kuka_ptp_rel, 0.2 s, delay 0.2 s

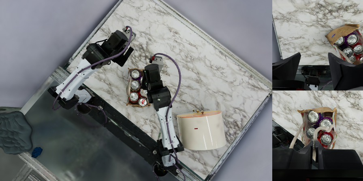R joints 53 124 143 -76 -3 23, 278 94 252, 28 46 -85, 55 -80 -25, 8. L joints -8 84 100 -77 -4 -7, 298 271 278, 49 0 -87, -1 -100 0, 70. Camera 155 47 1204, 6 5 -100, 62 -78 0

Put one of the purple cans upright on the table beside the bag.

R: PTP_REL {A1 -6.32, A2 -4.03, A3 -8.99, A4 5.62, A5 -8.99, A6 -1.22}
R: GRIP(0.0)
L: GRIP(69.7)
